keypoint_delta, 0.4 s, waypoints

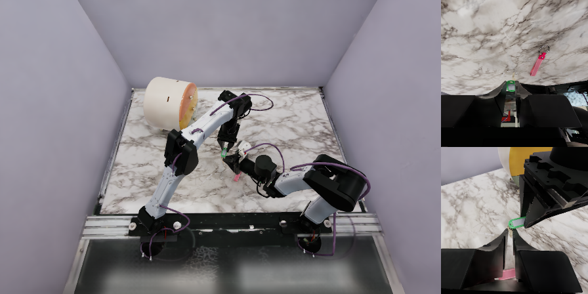R 26 752 371, -80 11 59, 59 0 81, 12. L 25 740 420, -2 100 -2, 96 1 -29, 20. Camera 852, 0 87 49, 100 0 0

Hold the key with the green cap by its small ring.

R500500501506501509494501491 L501500499488500504511500497
